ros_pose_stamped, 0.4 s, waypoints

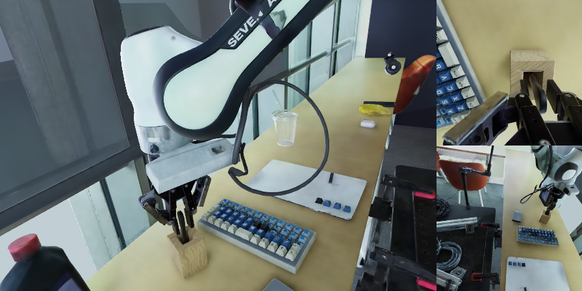R 666 283 109, -1 0 -100, 37 93 0, 28. Camera 352 557 450, 56 -72 -41, -81 -57 -9
pose: {position: {x: 0.6659, y: 0.2833, z: 0.1086}, orientation: {x: -0.186, y: -0.983, z: 0.000, w: 0.006}}
gripper: {position: 0.0277}

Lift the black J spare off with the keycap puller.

pose: {position: {x: 0.6679, y: 0.2824, z: 0.1068}, orientation: {x: -0.185, y: -0.983, z: -0.002, w: 0.000}}
